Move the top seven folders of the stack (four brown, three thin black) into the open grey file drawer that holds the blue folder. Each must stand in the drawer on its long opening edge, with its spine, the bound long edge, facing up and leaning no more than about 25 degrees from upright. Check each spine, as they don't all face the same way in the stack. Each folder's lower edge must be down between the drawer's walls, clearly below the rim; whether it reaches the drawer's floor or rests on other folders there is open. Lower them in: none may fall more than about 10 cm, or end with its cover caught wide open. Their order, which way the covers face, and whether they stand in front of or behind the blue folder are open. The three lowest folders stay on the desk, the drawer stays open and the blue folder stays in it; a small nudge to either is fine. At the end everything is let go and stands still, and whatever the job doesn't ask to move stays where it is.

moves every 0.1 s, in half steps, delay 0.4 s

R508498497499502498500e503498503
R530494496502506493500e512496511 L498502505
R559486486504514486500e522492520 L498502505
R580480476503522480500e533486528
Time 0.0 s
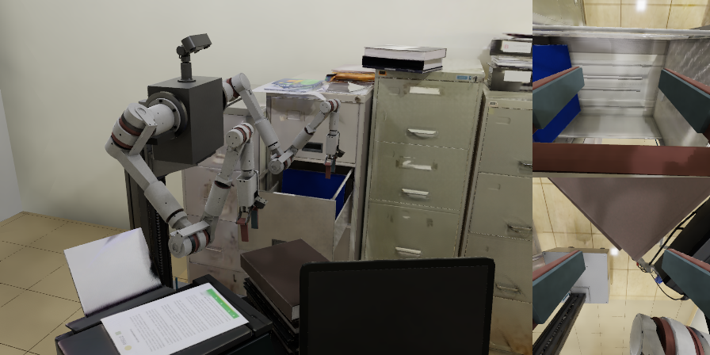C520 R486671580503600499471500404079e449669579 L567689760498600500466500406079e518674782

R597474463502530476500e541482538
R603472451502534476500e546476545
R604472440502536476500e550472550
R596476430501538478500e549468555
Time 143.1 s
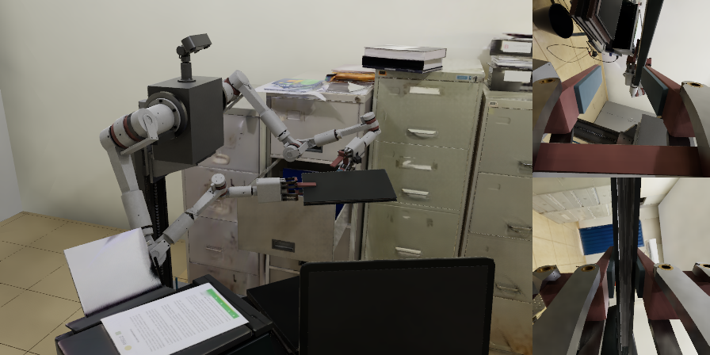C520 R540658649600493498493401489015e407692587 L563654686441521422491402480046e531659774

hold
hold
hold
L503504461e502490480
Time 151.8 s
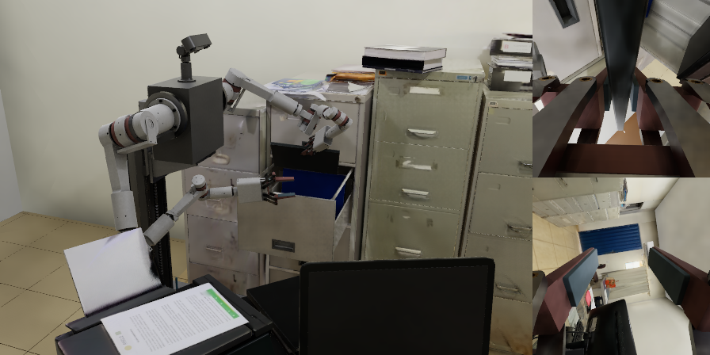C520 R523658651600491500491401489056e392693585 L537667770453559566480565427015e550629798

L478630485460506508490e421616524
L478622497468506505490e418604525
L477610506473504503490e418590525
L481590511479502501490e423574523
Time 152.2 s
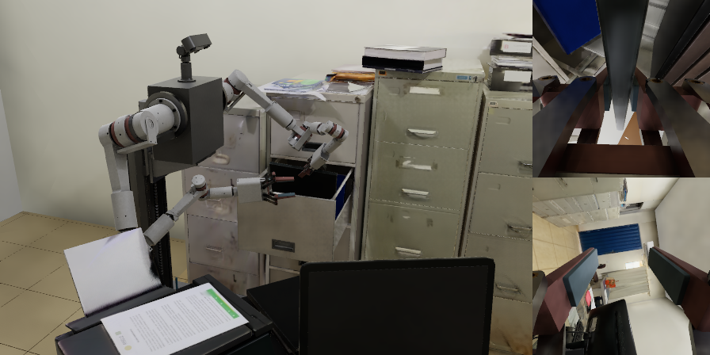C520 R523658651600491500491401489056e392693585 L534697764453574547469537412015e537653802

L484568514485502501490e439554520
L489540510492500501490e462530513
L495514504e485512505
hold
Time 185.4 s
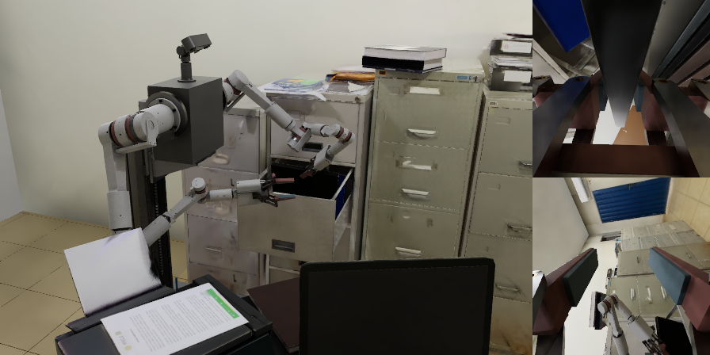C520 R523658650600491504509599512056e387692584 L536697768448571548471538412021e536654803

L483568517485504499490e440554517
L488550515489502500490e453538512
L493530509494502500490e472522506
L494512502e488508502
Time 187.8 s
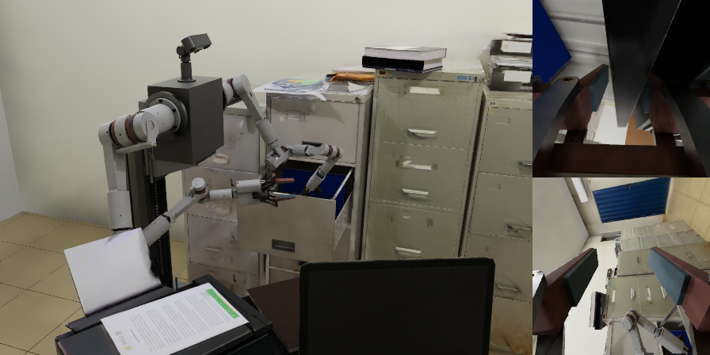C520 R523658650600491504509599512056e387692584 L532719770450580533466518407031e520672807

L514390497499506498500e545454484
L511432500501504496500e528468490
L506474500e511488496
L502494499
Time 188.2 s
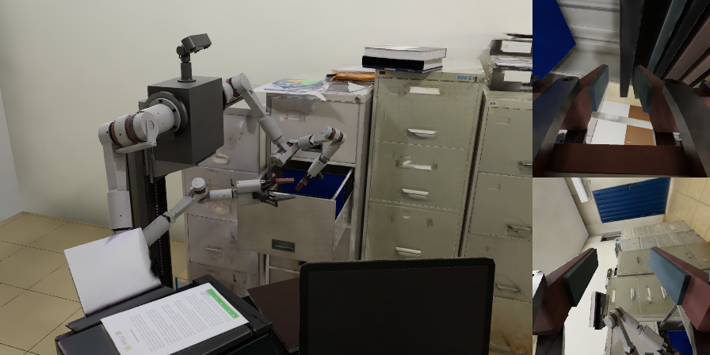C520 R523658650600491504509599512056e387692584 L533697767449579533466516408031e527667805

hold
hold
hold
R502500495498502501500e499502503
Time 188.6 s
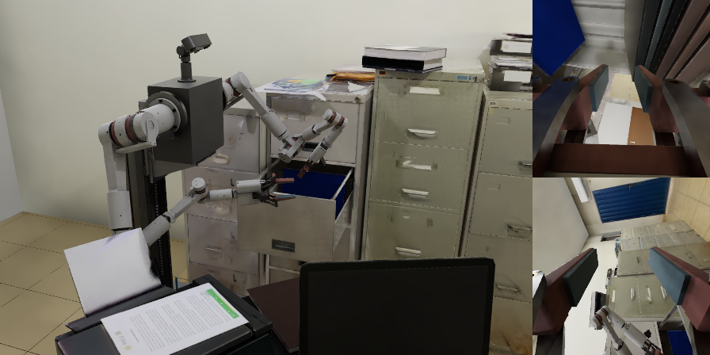C520 R523658650600491504509599512056e387692584 L535688767451580534464517408031e531662803

R510500481494506502500e503504509
R520498465491514503500e508506516
R528500448487520505500e515508524
R532502435482522509500e517510530
R535506424481526513500e519510536
R534512416481528517500e524512543
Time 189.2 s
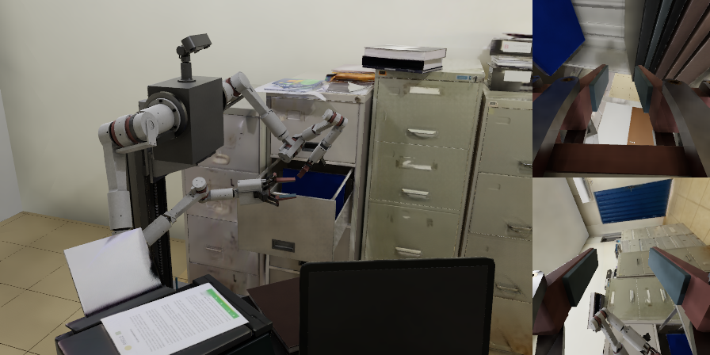C520 R525657646600492499508599507056e388693586 L535688767451580534464517408031e531662803

R529520415480526522500e524510544
R524526413482526526500e526510548
R515534418483524529500e527508548
R510540426484520531500e528506549
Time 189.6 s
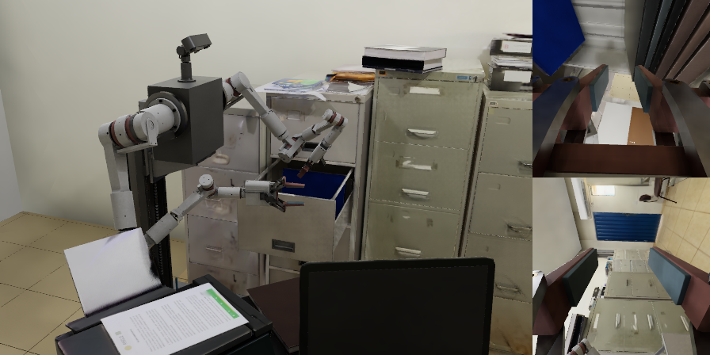C520 R532659630598500481498600490056e392695593 L535688767451580534464517408031e531662803

R504542435486516533500e525504546
R500544445491512533500e524504544
R497546455492510532500e522502543
R492540467495506527500e517500536
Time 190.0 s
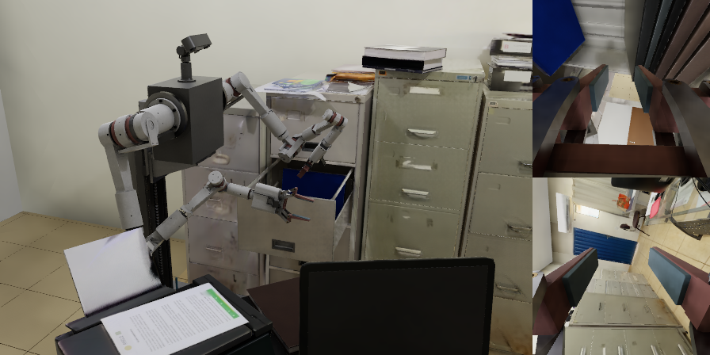C520 R536668610590519461470593477056e398697604 L535688767451580534464517408031e531662803

R492536477497504522500e512500528
R495526485497502516500e509500520
R497514492499500509500e506500511
R499506496e501500504
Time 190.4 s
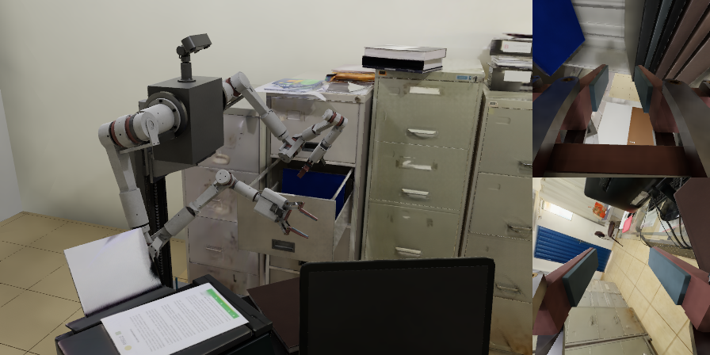C520 R535677602581535454450583475056e401697611 L535688767451580534464517408031e531662803

hold
hold
hold
hold
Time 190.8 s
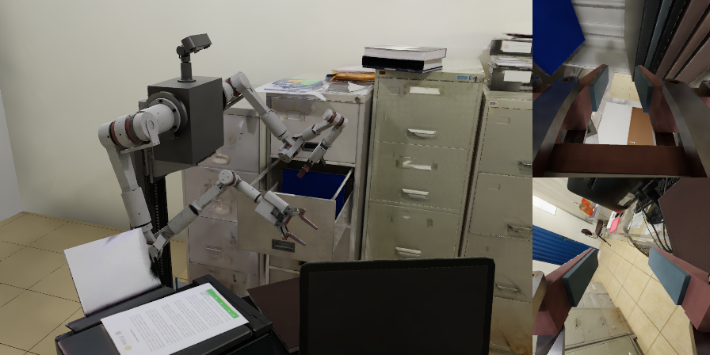C520 R534680599578541453443578474056e403697614 L535688767451580534464517408031e531662803

R504502492499500503500e506500500
R509510465493504509500e518498496
R518520430489508517500e533494491
R525530398485508524500e547492483
R526534376485510529500e557488480
R522538359485512535500e568482476
R516540354488510538500e575476473
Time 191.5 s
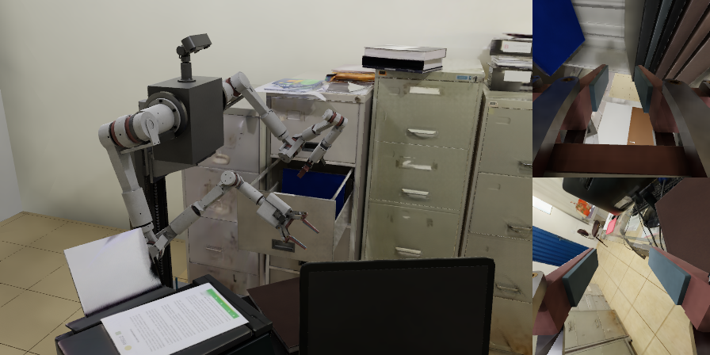C520 R536683592573544449437572472056e407696613 L535688767451580534464517408031e531662803

R512542349494508543500e581470471
R504542361499506545500e584464472
R501540377505502543500e582460473
R497544397510496541500e577456473
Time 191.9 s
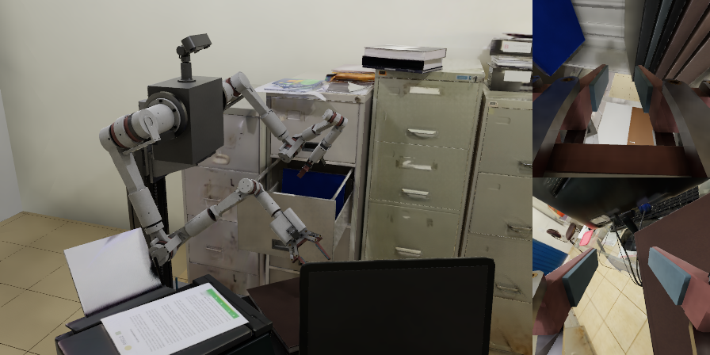C520 R540692563556556439418549470056e421693609 L535688767451580534464517408031e531662803

R497540418515494537500e573454472
R498538441518490534500e569452473
R503532461521486529500e562452478
R503526480521486522500e551458482
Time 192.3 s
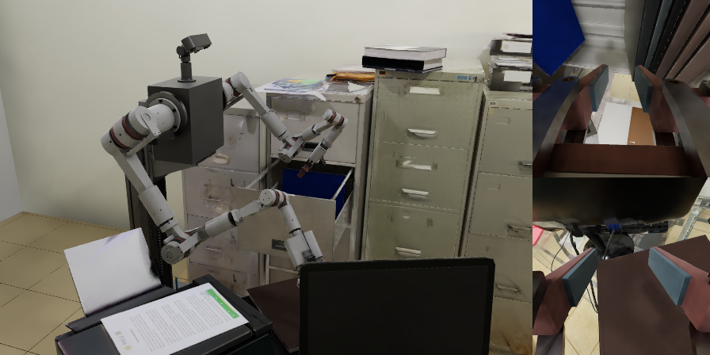C520 R539704534531575441406516471056e439683603 L535688767451580534464517408031e531662803

R506516492516486515500e539464484
R508512497515488512500e529472487
R504506501508494506500e519482493
Re506494498
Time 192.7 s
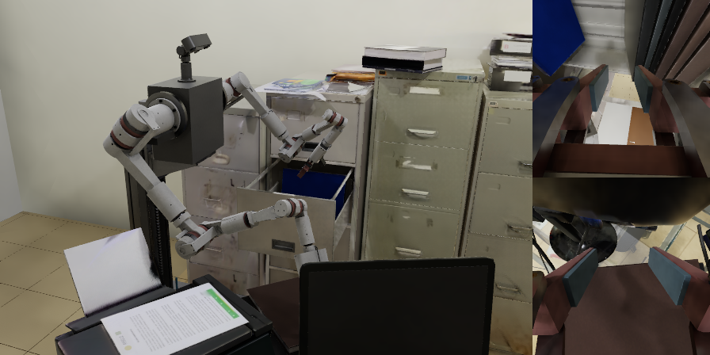C520 R539710527520586454407502463056e450676599 L535688767451580534464517408031e531662803

hold
hold
hold
hold
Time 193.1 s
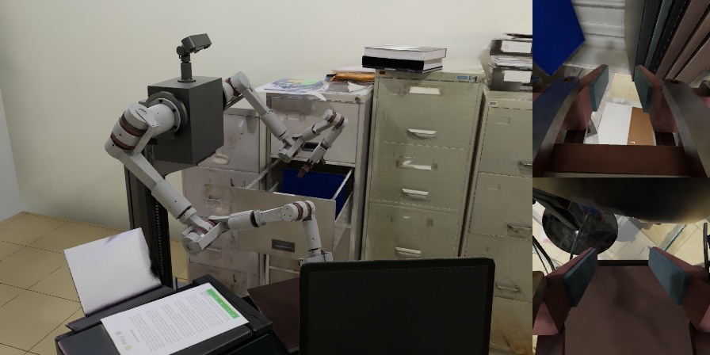C520 R540712526518590461409500458056e455671597 L535688767451580534464517408031e531662803

R502510495
R504518488
R504524488
R502526489
R502526489
R500516494
R498518501
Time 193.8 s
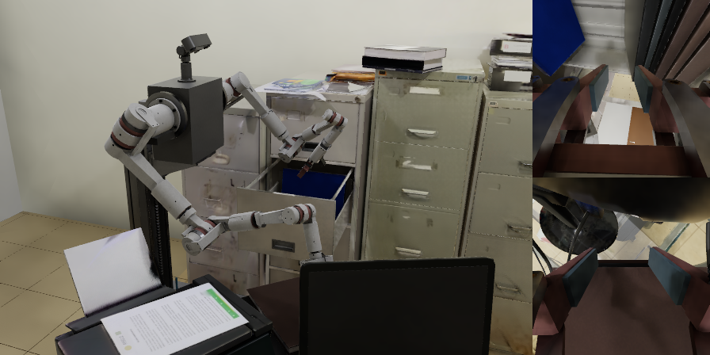C520 R541715525518590461409500458056e455671596 L535688767451580534464517408031e531662803

R498524505
R498516505
R494506513
R490504520
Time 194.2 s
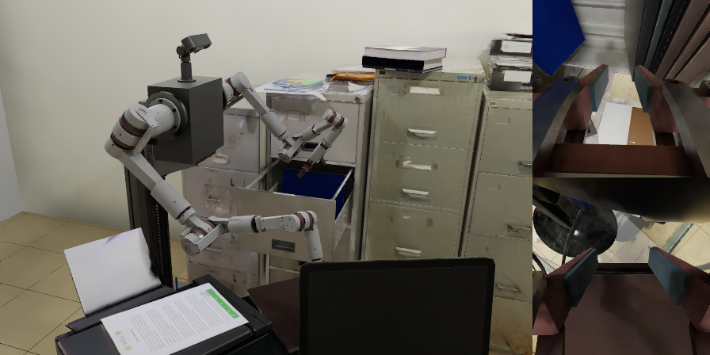C520 R541720524518590461409500458056e454672596 L535688767451580534464517408031e531662803

R488504526
R488502526
R489502527
R489502527
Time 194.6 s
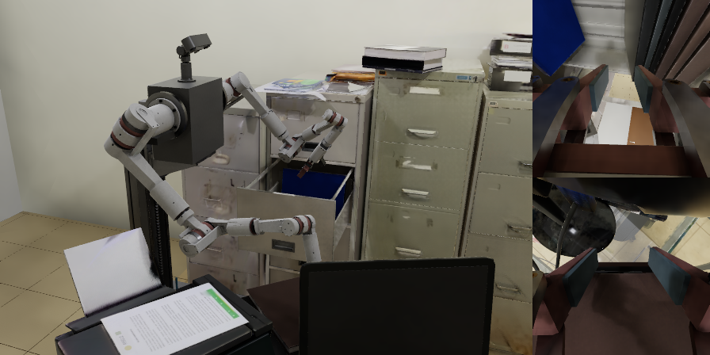C520 R540721525518590461409500459056e452674597 L535688767451580534464517408031e531662803

R490502520
R490504520
R488504526
R487502528
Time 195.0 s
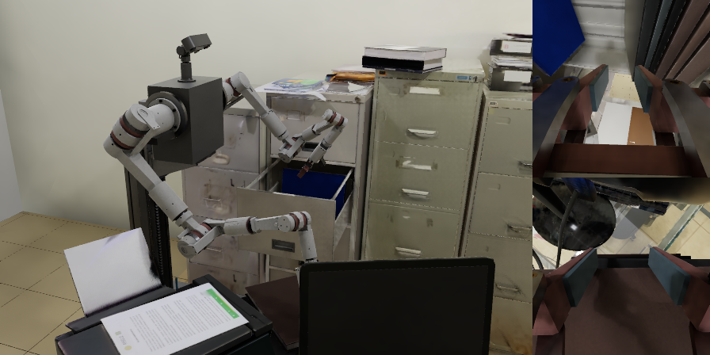C520 R537720530518590460409500459056e450676601 L535688767451580534464517408031e531662803

R490502520
R492504520
R490504520
R495476515
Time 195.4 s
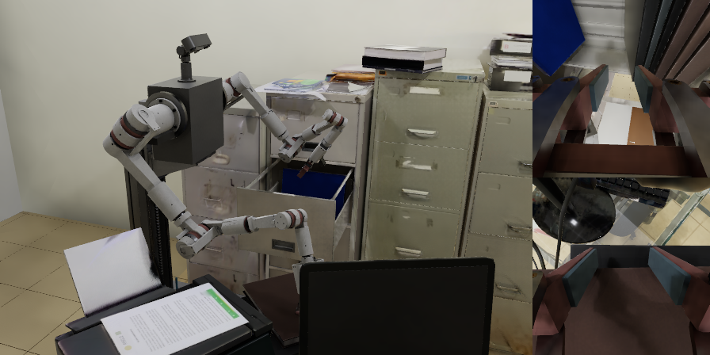C520 R535720534518590460409500459056e448678603 L535688767451580534464517408031e531662803

R500450506
R504438501
R504436499
R502464499
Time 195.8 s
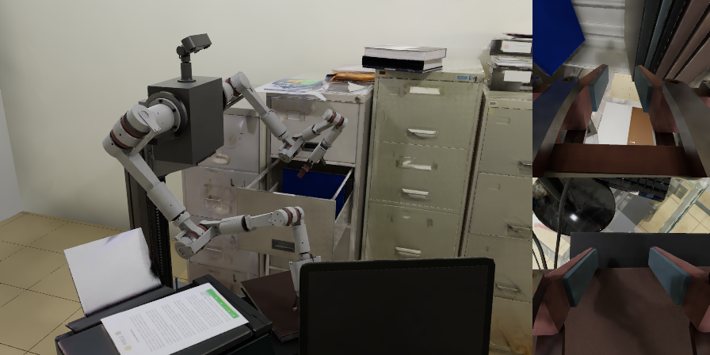C520 R533720538517590461409500459056e448679605 L535688767451580534464517408031e531662803

R502490499
hold
hold
R496502508497496503500e498502505
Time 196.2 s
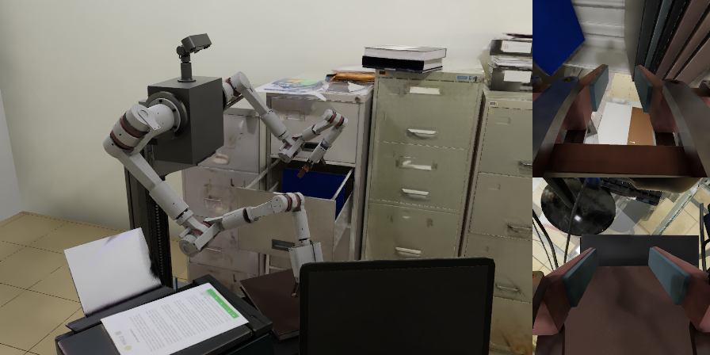C520 R534709538518590461409500459056e450677605 L535688767451580534464517408031e531662803

R489510527487490511500e485514524
R480518558474484516500e469530551
R475516592464476519500e450542575
R474506624461468520500e435544593
R476490653457462517500e423542606
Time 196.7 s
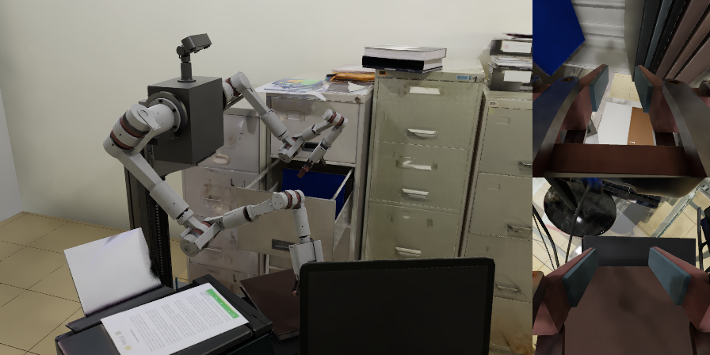C520 R532709540516589457410495456056e448679609 L535688767451580534464517408031e531662803

R477472674459462510500e414534609
R474450690462462505500e409524613
R470436691466462501500e410512606
R469424676473466495500e415502596
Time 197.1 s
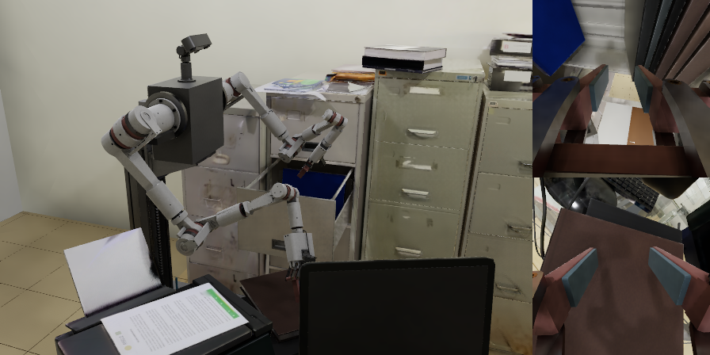C520 R527710565515575436424467444056e436686625 L535688767451580534464517408031e531662803

R469428645482474491500e430496578
R471436610488482491500e447492559
R481460566494490496500e470494536
R494486525e490496514
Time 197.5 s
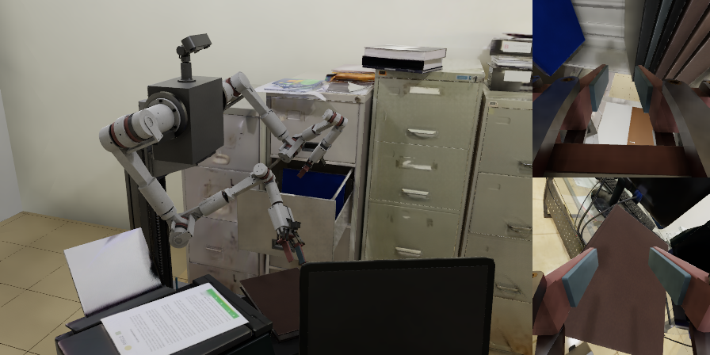C520 R520694606536554424442449436056e418690648 L535688767451580534464517408031e531662803

R498498505
hold
hold
hold
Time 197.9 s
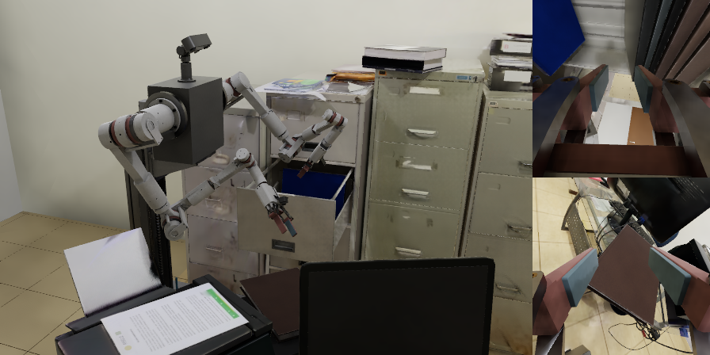C520 R517687619543550425445449434056e411689656 L535688767451580534464517408031e531662803

R497512499493500505500e496502495
R489544498477496519500e485510482
R472582493457490534500e469520466
R457606486440486545500e455526452
R445614481431486550500e453524447
R437610478426484550500e451522445
